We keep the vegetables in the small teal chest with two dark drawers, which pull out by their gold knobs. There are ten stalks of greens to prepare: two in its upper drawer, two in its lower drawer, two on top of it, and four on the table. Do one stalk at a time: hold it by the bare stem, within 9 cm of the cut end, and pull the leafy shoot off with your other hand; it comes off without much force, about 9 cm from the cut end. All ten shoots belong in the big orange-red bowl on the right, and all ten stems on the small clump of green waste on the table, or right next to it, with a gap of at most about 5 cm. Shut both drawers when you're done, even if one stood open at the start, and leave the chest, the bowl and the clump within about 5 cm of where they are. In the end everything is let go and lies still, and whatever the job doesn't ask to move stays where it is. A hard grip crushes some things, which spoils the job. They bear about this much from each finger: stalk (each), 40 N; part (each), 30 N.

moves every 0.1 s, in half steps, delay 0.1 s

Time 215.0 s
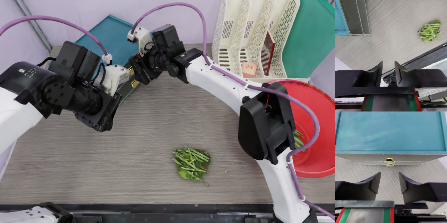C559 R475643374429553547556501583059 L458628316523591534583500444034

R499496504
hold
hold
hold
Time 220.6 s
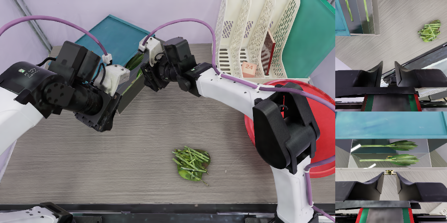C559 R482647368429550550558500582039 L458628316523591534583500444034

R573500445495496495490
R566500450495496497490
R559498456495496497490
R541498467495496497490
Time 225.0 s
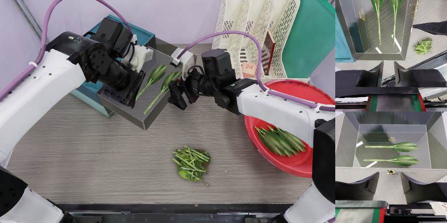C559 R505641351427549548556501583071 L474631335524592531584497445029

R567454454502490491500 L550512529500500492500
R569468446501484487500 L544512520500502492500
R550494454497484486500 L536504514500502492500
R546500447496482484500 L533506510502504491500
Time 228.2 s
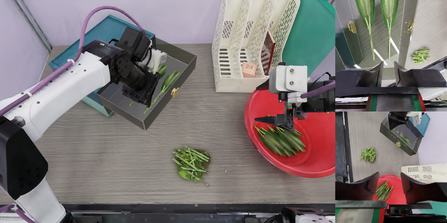C559 R550605313423556532511463592071 L482642341529591530583492445029

R494498491487496507500
R494498491487496507500
R496500493489498507500
R496502493491498504500
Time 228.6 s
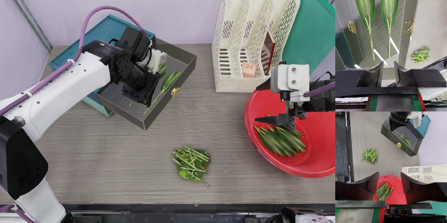C559 R550605313422555529510465593071 L482642341529591530583492445029

R498502492494500501500
R497500497
hold
hold
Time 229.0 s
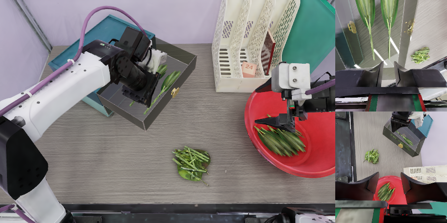C559 R550605312421555528510467594071 L482642341529591530583492445029

hold
L502512501
L506524500
L509534502
L512536505
L511534512502500500500
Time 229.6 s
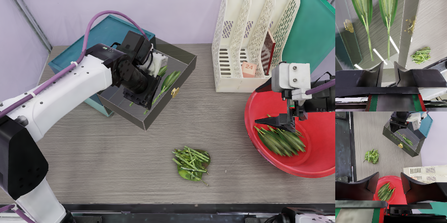C559 R550605312421555528511467594071 L483646340528592529583491445029

L510530514
L507520513
L505516511
L505516511
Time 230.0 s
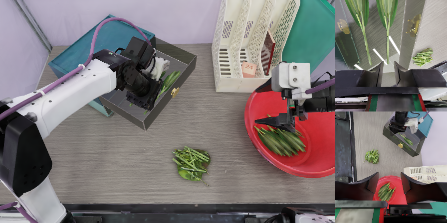C559 R550605312421555528511468594071 L484649341529591529583491445029

L504516509
L504520507
L504520507
L502518508
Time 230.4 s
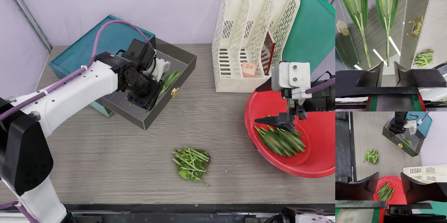C559 R550605312421555528511467594071 L484651341529591529583491445029

L502512508
L502506508
L501504506
L501504506
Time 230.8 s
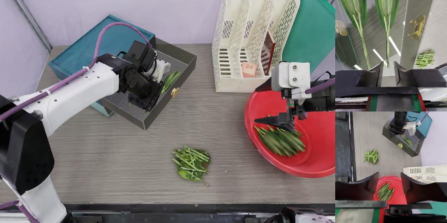C559 R550605312421555528511467594071 L484653341529591529583491445029

L501504506
L501504506
L501504504
L498504500
L498504499
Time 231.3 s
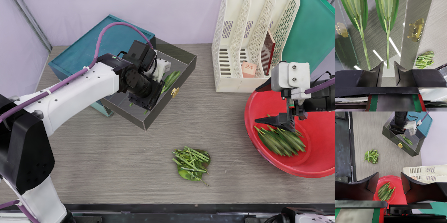C559 R550605312422555528511467594071 L485653342530591530583491445029

L498504499
L498504499
L498504499
L498504499
L498504499
L498504499
L498504499
L498504499498502500492
L498504499498502500492
L498504499498502500484
L500504498498500500487
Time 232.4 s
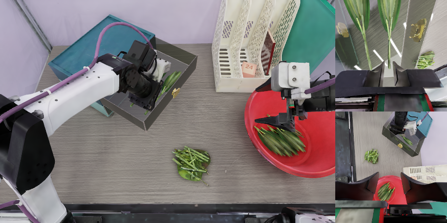C559 R550605312422555528511467594071 L485653342529591531583492445019

L501502496498502499488
L502502493498502499495
L502502493
L502502493
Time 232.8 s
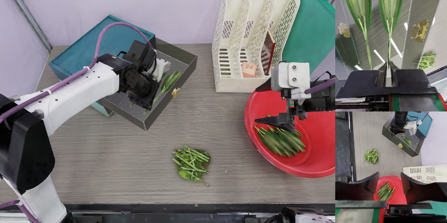C559 R550605312422555528511467594071 L484653343528591531583493445006

L502502493
L502502493
L502490493501502496506
L502478493506502490500
L503448495515502484500
L505420495526502479500
L505392497526502481500
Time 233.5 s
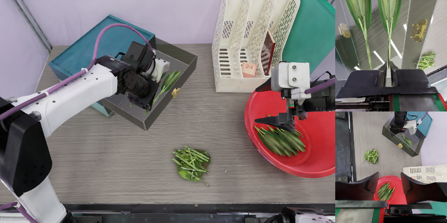C559 R550605312422555528511467594071 L484653342531590532583492444006

L503362505529502482500
L506346517529502484500
L506354517533516492500
L503368512534530498500
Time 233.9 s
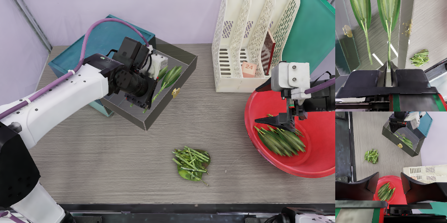C559 R550605312422555528511467594071 L485642341537586536581490442006

L499382502536542505500
L499388496537548507500
L502386493539550509500
L504382491541552508500
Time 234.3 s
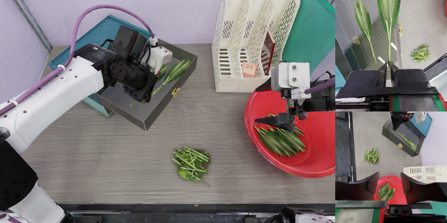C559 R550605312422555528511467594071 L485636341540585535568498426006

R480500501 L506382484541554508500
R457500502 L507386480541554508500
R440506509 L507396469537554509500
R439512513 L509404463534554512500
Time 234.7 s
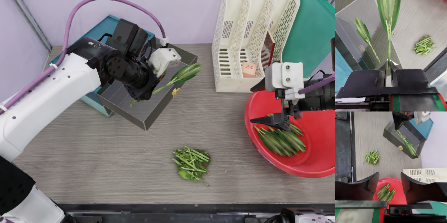C559 R545604312421555526508467594071 L487630339543584532549508413006

R465520515496508501500 L506414474529540507500
R473528523496512501500 L505422472527540508500
R478532526496512501500 L503430472524538506500
R481532521496510499500 L500432475524532504500
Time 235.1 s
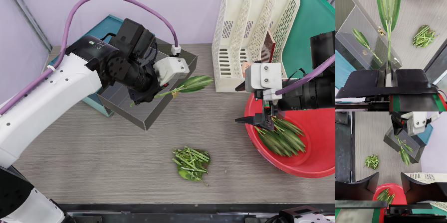C559 R538605313420555526507466594071 L489628334544586527528515405006

R480530517498506500500 L503432472521534503500
R486528520500508500500 L504432474521534503500
R488534517498506499500 L504432476519532503500
R491530515498506499500 L504432483518526499500
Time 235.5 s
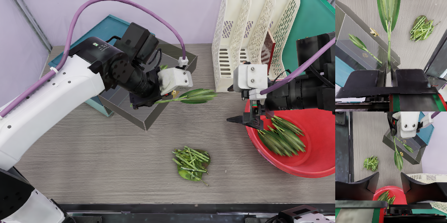C559 R534608315420555526508467594071 L489628330542588521512518402006

R493526514 L502438485518522499500
R493528514 L502446485516522500500
R493532512 L503448481515524500500
R493532512 L505448480513526501500
